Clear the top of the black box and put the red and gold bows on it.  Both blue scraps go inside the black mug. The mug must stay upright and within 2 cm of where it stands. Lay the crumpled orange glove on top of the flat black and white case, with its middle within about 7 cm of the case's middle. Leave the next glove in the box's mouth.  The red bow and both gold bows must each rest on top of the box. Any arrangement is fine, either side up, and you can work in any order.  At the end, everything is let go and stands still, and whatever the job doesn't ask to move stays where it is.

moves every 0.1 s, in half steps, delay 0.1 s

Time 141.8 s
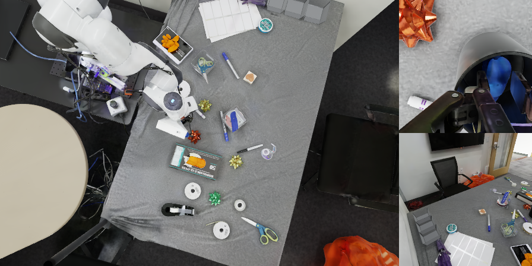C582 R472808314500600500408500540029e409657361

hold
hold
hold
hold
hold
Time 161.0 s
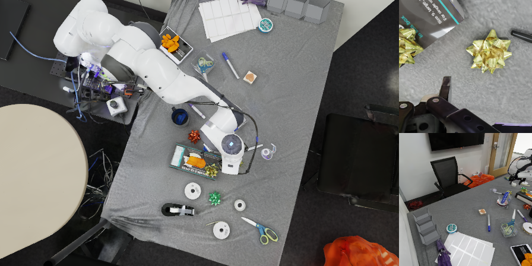C582 R536794264515598489581494558088e441693347

R501498493
R499496494
R500496496
R501496497
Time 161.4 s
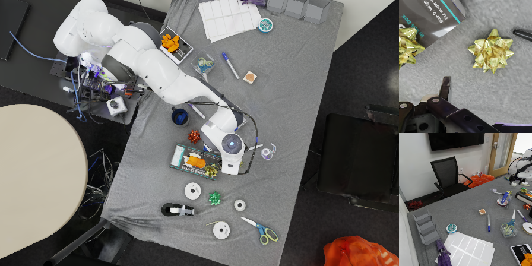C582 R536794264514598488581495558088e441694347

hold
hold
hold
hold
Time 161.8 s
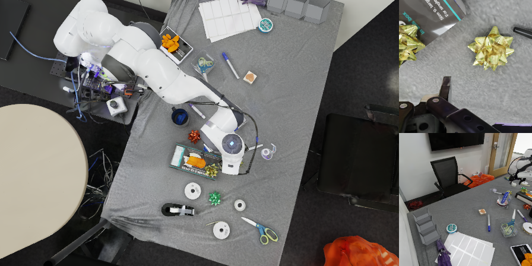C582 R536794264515598488581495558088e441694347

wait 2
R506530499
R512560498
R514566497
R520582494
R526588493
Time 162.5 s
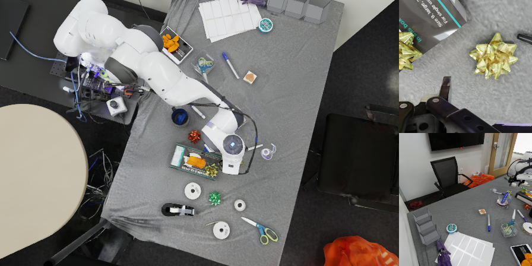C582 R536800264513599489581496558088e443698346

R531586490
R530580488499500494500
R529568487501500493500
R527554488501500493500
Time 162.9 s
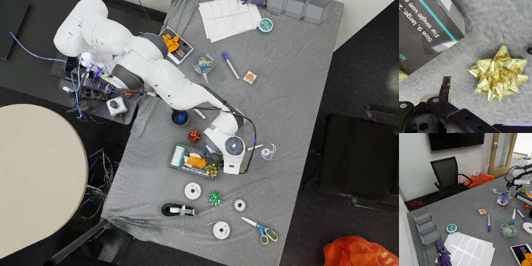C582 R538813264511599489581497559088e445707345

R525540487500502491500
R520528487500502491500
R518522488501502493500
R518518491502502492500
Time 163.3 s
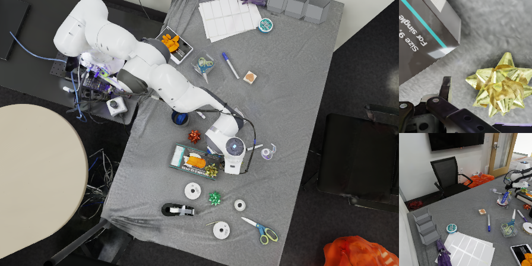C582 R540820263512599488581498559088e446714344

R516516491502502492500
R514518492502502492500
R512518493503502494500
R512516493503502494500
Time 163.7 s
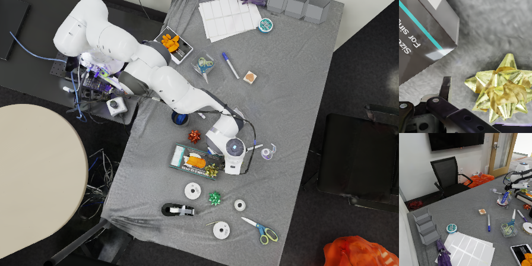C582 R540823262512599488581497559088e447718343

R512510493503502494500
R511506494503502494500
R509500495503502494500
R508498498503502494500
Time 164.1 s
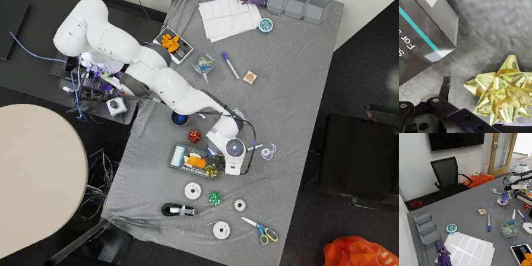C582 R541825262513598487580497559088e447720343

R506498499503502494500
R506498499503502494500
R504498498503502496500
R504498498
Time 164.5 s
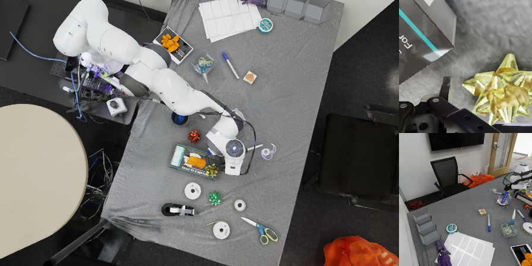C582 R541825262514598488581496559088e446721342

hold
R504500503
R504502503
hold
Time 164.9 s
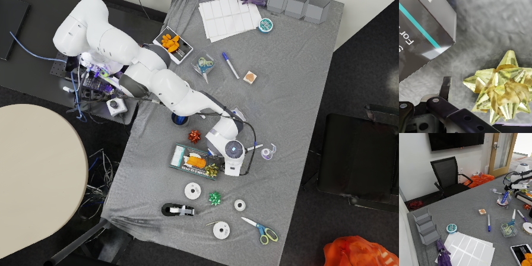C582 R542824261514598489581495558088e446721342

hold
hold
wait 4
R500498500500500500460
R498498501500500500460
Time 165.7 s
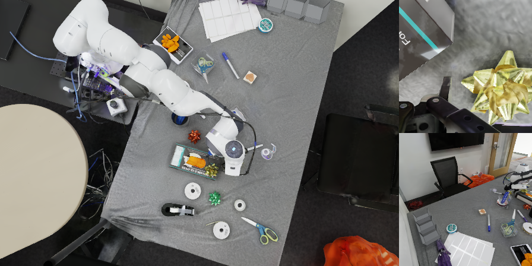C582 R542824261515598489581495559086e446721342

R498498501500500500460
R498500501500500500460
R498500501500500500460
R498500501500500500460
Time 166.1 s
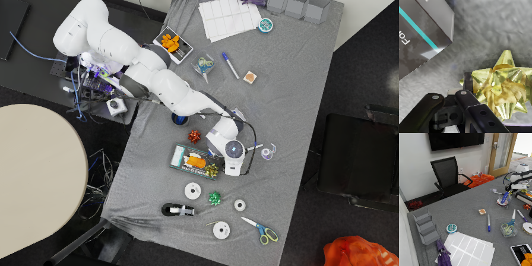C582 R542824261515598489581495559053e446721342

R498500501500500500460
R498500501500500500460
R498460501
R498422501
R492380502500506500490
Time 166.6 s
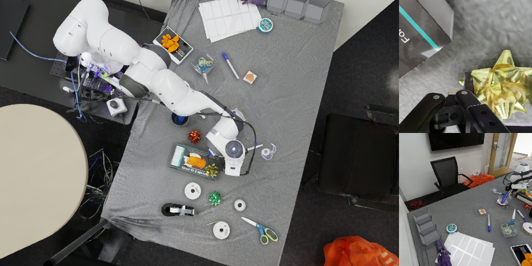C582 R543823261515598488581495559052e446720342

R481352508503510501490
R437358522505518504490
R396376535507524505490
R370418545508524507490
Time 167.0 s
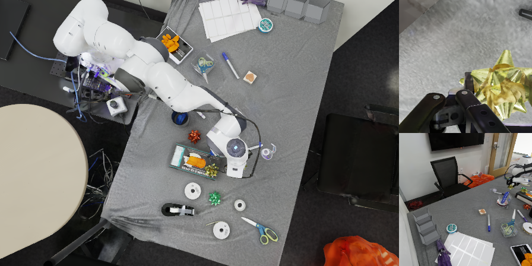C582 R543805258517597484584494555052e445709344

R361450550508522507490
R361474554507520505490
R366488556506520503490
R372494557505520502490
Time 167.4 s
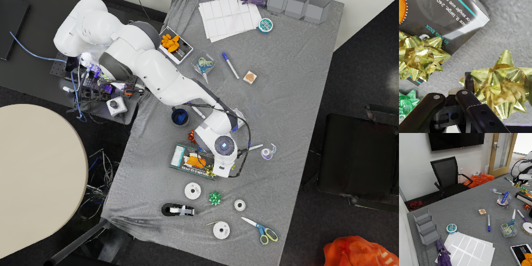C582 R528797259514598484589495545052e439691348

R374494556505520502490
R378498556504520500490
R380502555503518501490
R386506554503518501490
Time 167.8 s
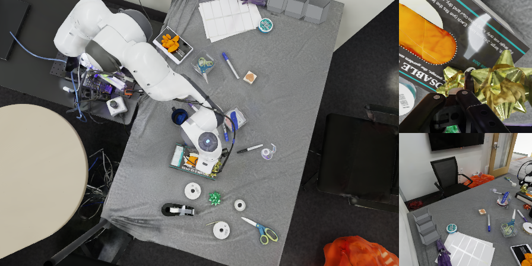C582 R512798262511598484594495535052e434680351

R414504551503512501490
R432514548504510500490
R450522543504510498490
R458530536502508499490
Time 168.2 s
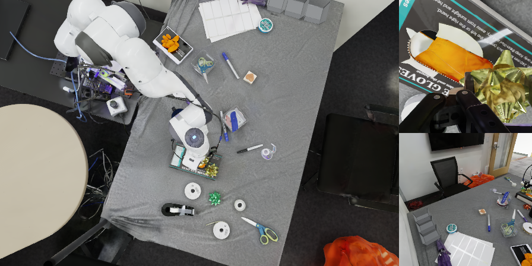C582 R500800265510598483596495527051e430675353

R463530533503508501490
R470524529
R482520526
R491518521
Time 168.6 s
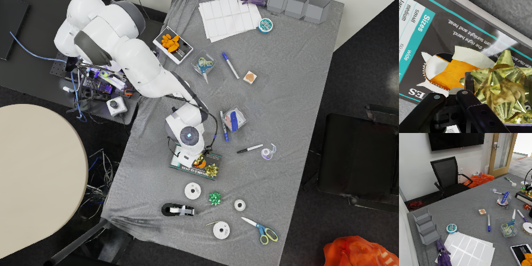C582 R495804267509598483597495523051e430674353

R494520519
R496522518
R498526517
R500528516
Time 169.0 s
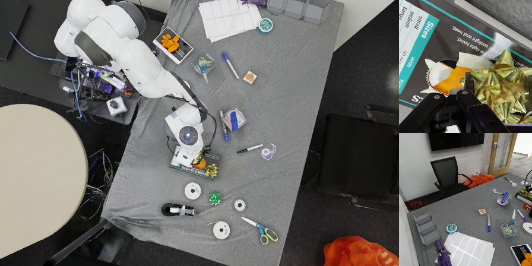C582 R494806268509598483597495522051e430675353

R501522518
R502516517
R505510518
R505506518
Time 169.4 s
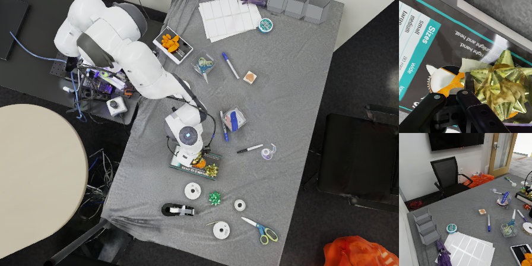C582 R493809267508598483597495522051e431676353

R505506518
R505506518
R504506516
R499504512
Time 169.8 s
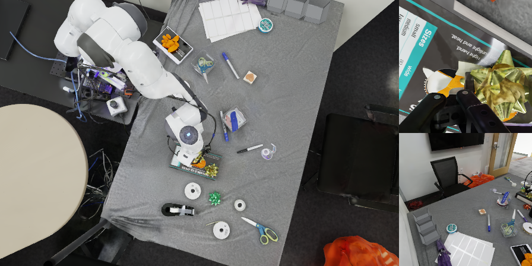C582 R494809269509598484597495523051e431676353

R496502505
R496498500
R497496499
R497496499
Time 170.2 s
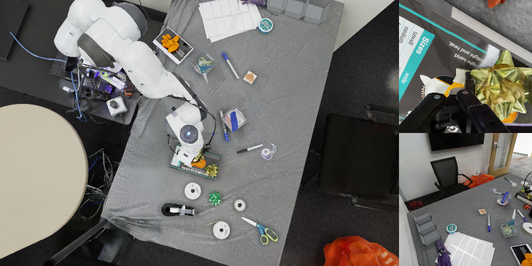C582 R494810270509598484597495523051e431676353

R498496501
R500496500
R501496502
R501496502
R501496502
hold
